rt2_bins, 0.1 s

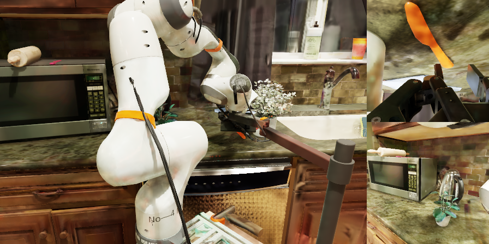R 240 -604 49, 48 -58 -66, 77 64 0, 35. Camera -439 325 435, 70 -64 -32, -68 -73 0

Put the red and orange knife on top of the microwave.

0 128 128 128 129 128 128 152
